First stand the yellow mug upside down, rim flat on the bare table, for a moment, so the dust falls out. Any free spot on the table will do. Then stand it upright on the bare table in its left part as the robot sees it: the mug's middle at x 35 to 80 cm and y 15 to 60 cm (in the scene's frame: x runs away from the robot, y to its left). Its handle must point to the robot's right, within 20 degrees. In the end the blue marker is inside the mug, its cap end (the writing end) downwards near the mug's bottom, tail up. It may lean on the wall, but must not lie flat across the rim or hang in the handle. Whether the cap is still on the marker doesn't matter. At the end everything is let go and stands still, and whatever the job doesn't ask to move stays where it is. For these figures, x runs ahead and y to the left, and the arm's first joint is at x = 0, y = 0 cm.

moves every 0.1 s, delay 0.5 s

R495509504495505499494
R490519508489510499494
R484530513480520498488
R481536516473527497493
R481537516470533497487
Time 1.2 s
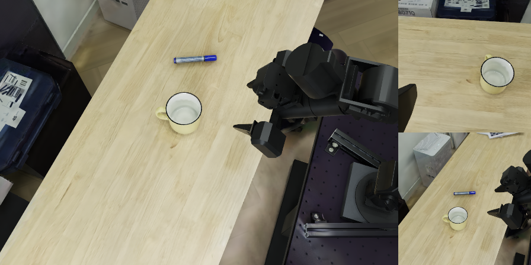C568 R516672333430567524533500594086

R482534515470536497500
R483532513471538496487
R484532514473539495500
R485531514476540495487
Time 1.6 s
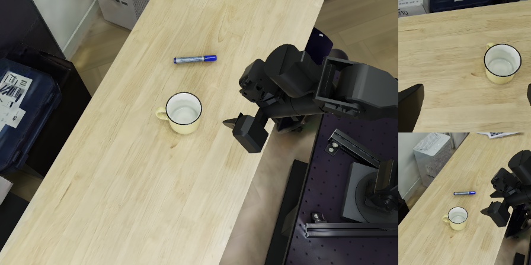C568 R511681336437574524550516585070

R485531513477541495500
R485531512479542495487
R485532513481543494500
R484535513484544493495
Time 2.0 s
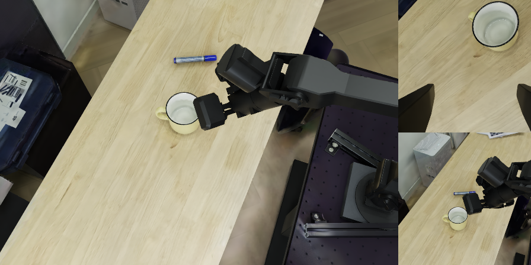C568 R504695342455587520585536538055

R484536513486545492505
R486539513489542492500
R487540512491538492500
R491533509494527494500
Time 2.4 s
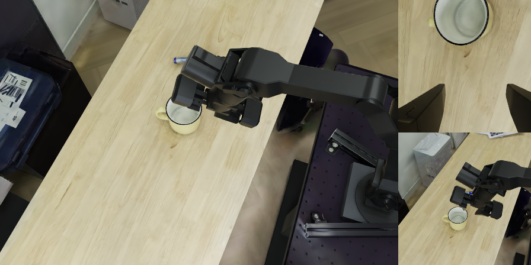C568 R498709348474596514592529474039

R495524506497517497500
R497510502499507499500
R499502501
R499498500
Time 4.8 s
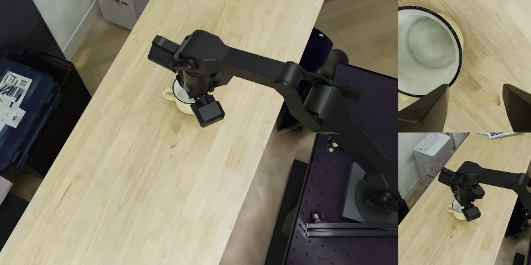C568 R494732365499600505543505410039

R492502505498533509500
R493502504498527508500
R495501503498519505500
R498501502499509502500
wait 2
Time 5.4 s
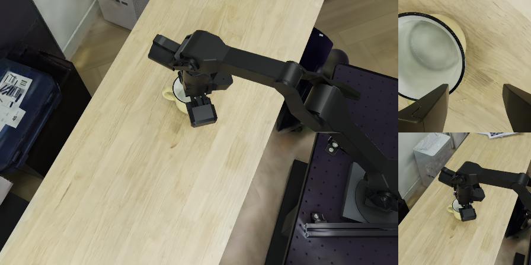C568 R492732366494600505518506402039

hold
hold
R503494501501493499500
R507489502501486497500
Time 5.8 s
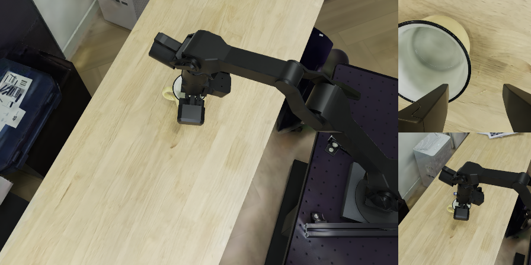C568 R490733367490599506494505400039

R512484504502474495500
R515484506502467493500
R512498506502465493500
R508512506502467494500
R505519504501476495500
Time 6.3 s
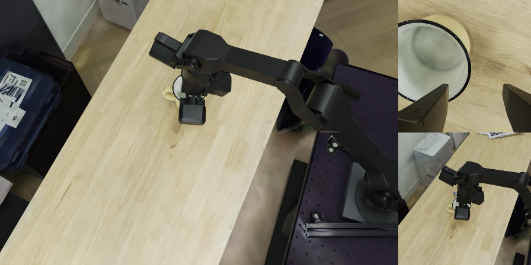C568 R491732367491599506500506400039

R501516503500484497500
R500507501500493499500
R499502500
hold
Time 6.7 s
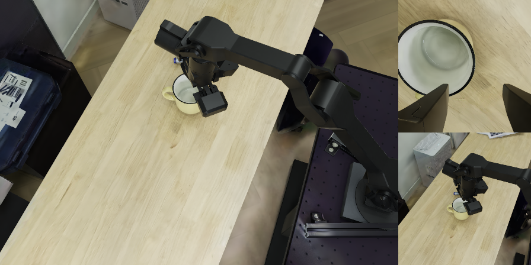C568 R496729370496600504548505412039

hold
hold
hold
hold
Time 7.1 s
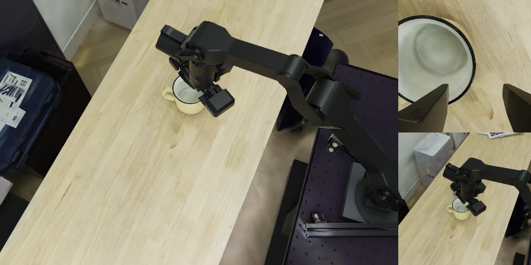C568 R496733371498600503561504421039

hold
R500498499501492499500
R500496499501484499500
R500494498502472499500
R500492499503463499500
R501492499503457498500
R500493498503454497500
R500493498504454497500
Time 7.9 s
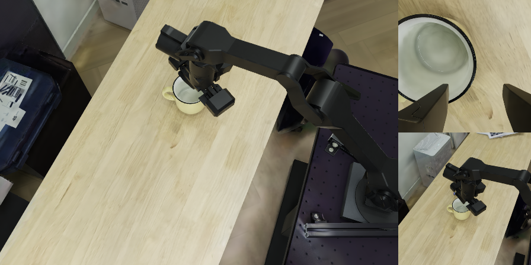C568 R496733370498600503565504424039

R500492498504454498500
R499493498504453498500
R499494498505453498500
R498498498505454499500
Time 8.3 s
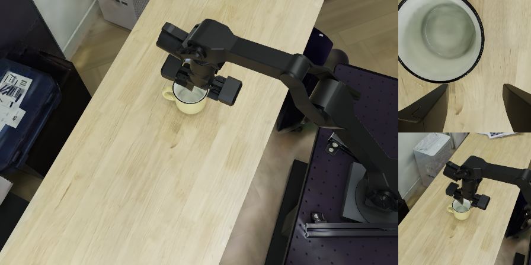C568 R496730370497600504594504467039

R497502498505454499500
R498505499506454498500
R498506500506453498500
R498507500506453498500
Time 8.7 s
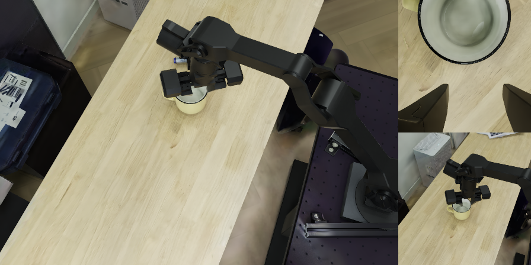C568 R495727369495600505595503532039

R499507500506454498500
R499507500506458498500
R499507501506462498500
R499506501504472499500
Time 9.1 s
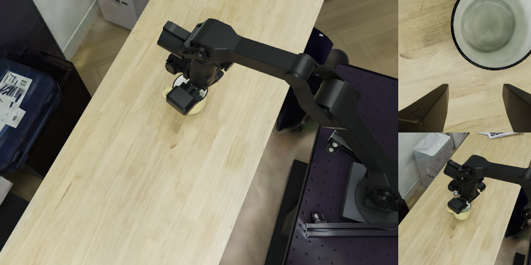C568 R494728368492599506556499583039

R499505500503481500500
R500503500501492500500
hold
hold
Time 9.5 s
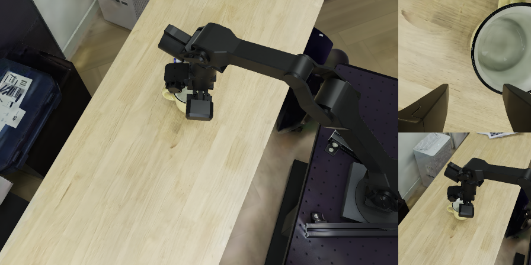C568 R494731367489599506498493600039

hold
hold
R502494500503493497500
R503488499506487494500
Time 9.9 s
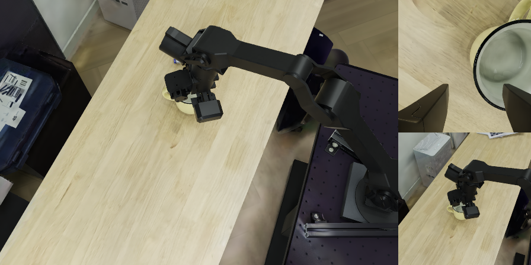C568 R494733367487599506475491596039

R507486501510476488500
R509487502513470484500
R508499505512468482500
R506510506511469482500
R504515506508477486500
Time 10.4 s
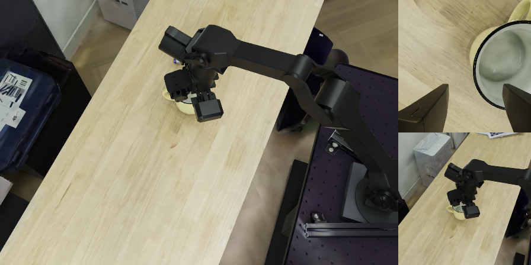C568 R494731367489599508470489595039

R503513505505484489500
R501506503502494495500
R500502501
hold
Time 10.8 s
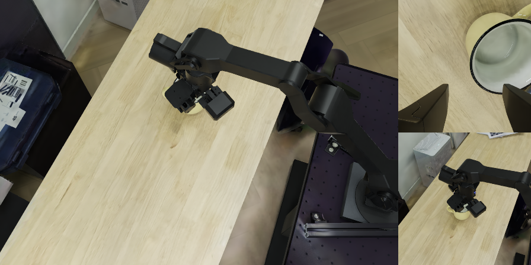C568 R497729368502598521432486572039

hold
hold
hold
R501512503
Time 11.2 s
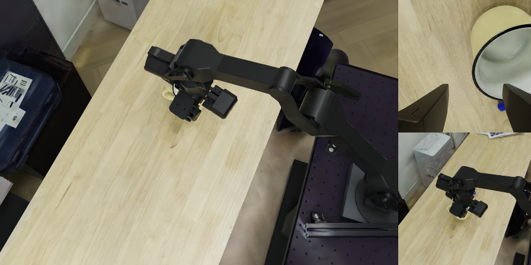C568 R498733370509596528418492557039

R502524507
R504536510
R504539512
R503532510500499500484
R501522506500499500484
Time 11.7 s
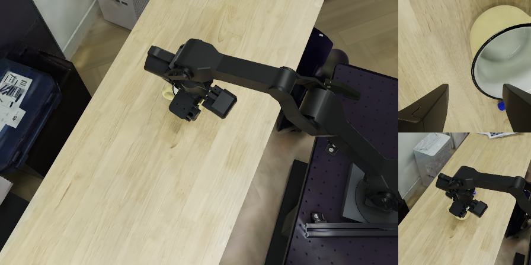C568 R498733370509596528418491557039

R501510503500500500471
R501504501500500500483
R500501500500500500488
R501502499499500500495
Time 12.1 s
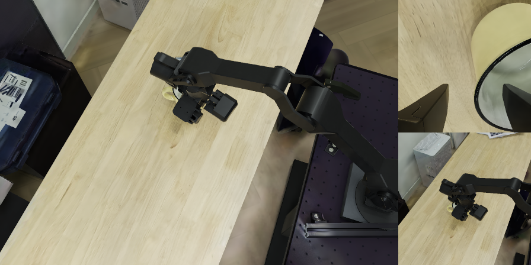C568 R499747374509596527419491558034

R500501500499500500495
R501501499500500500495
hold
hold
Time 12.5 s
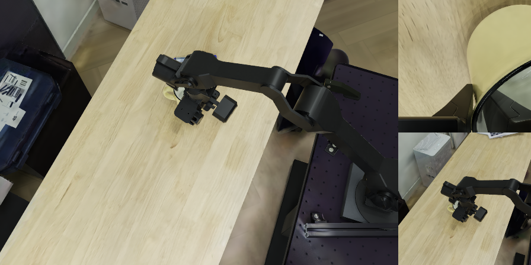C568 R499750375508596528418491557005

hold
hold
R499492495
R496483488499501500495
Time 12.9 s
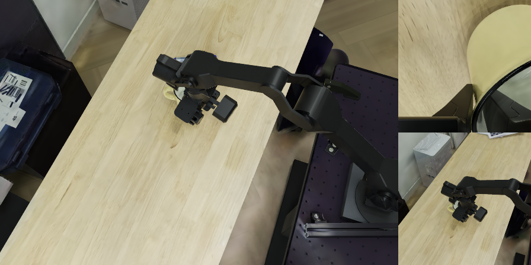C568 R499750375508596528418490557005

R493480477498516506495
R489480470497531513495
R488485470496540515495
R490490472495541514495
R491492475495542512495
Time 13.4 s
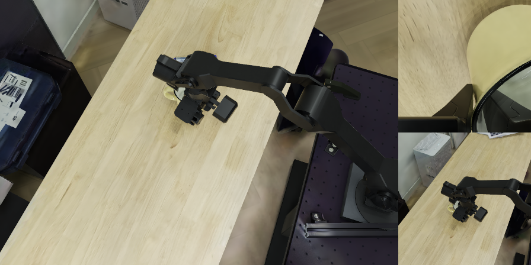C568 R500750374509596527419492557005

R491493476495542511495
R492494477494542509495
R492495477493542508495
R492496478492542507495
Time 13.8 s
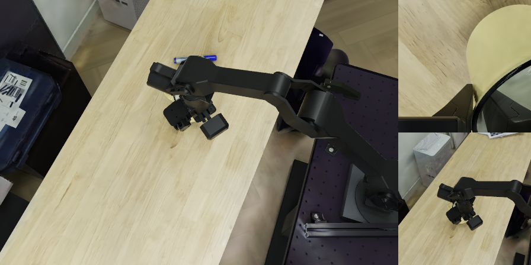C568 R497744362507598519451487586005

R492496479492542506495
R493496479492543504495
R493497479492543502495
R493498479491542501495
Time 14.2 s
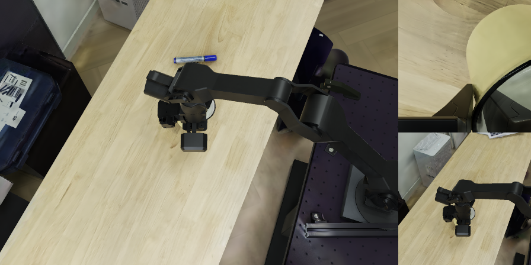C568 R493743351504600508517491598005

R492498479491542501495
R492500478491542499495
R492500478490542498495
R492500476490542496495
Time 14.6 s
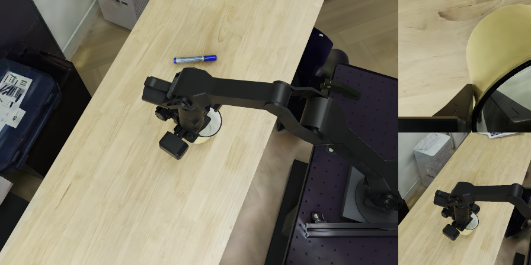C568 R491742344503600498564500577005

R492502475489542495495
R492504473489541493495
R491506471489540492495
R491509474492531493495
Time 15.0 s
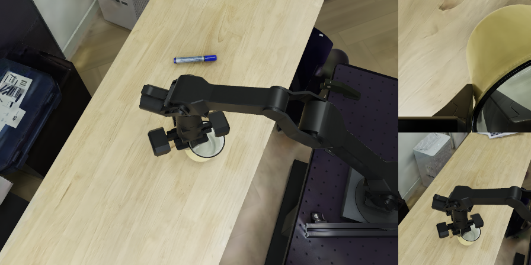C568 R489743335501599485598502520005

R493512478494523495495
R495511487497511498495
R497510493499504500495
R498504498500500501529
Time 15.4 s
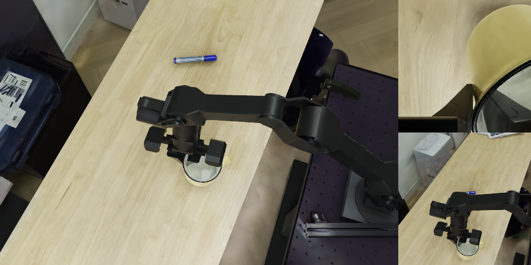C568 R487745326500597474595492470005

R498499499500500501529
R499499500500500500524
hold
R499498499
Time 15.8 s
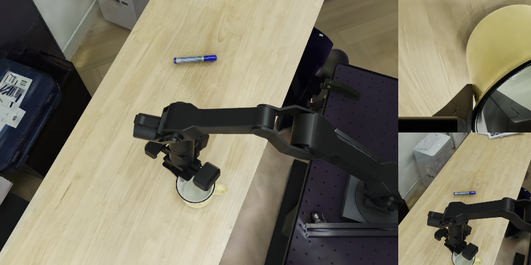C568 R485750319499595469582483445005

hold
hold
hold
hold
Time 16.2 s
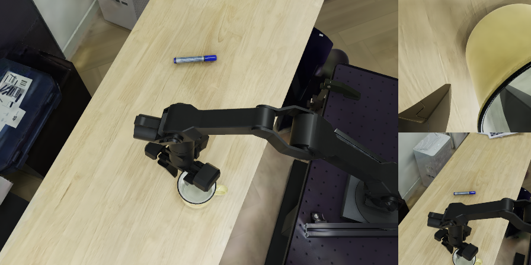C568 R485751319499595469582482445035

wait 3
R502491503
R504481505
R514472505503493505500
R524468504505486509500
R528476500510475515500
R528485497513467519500
R526494495516463520500
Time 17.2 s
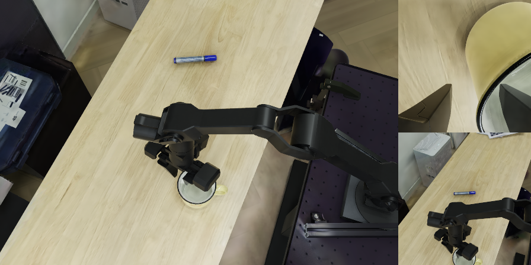C568 R485749319499595469582483445035

R524497495517464519500
R523499495519465518500
R523500494520465517500
R522502494522465516500
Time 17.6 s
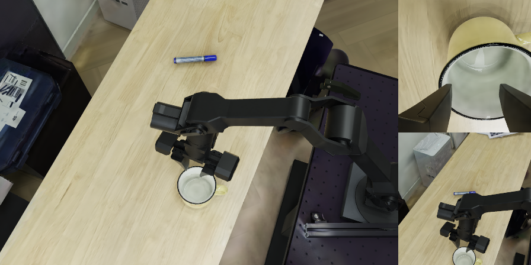C568 R494737320491596475594500466035

R521503493523465515500
R521505494524466515500
R521506493525467514500
R522508492527468514500
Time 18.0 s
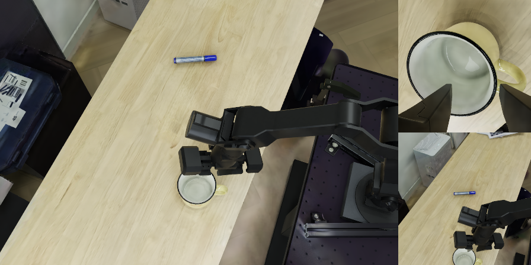C568 R504735318473595487594529519035

R523509491528469513500
R521512491526472511500
R518515491524475510500
R509515494518483507500
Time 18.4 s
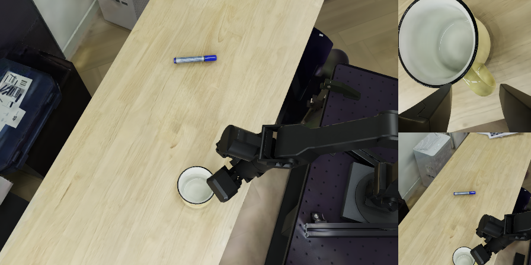C568 R512736315455589498564534569035

R502514497512489505500
R498507499505495502500
R500503500
hold
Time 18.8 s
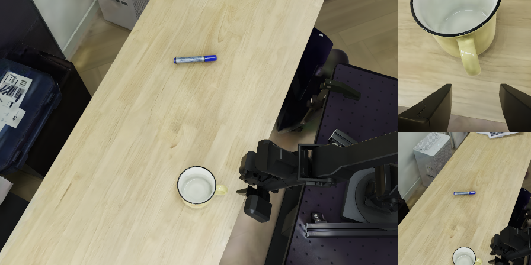C568 R522741311437577504518509598035

hold
hold
R493508502
R486516505500499501500
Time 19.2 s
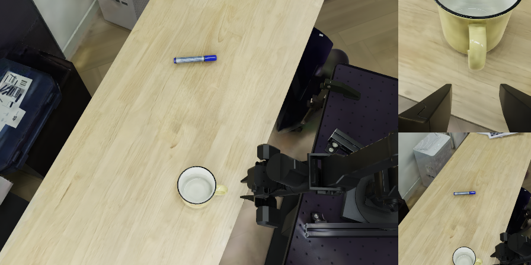C568 R522744311433574506508499600035

R479522505501498501495
R475525505501498501495
R479520503500499500495
R486514501500500500495
R494507500500500499495
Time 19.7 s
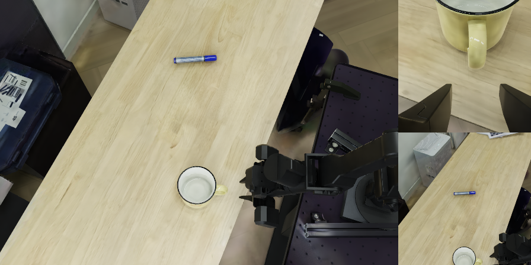C568 R521747311433574506508500600035

R498503500500500500495
R500501500500500500495
R501500500500500500495
R500499500500500500495
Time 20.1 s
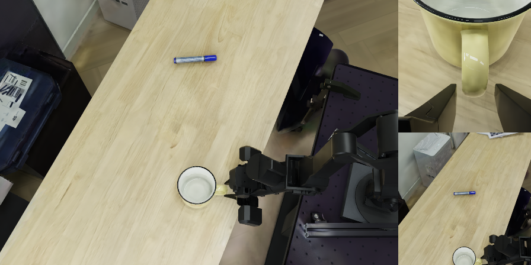C568 R512756313432573504506499600022

R501500500500500500495
R500500500500500500495
R501501500500500500509
hold
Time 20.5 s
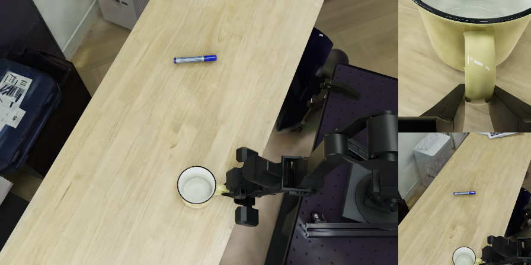C568 R511756312432573504506499600016

hold
hold
hold
R495490500
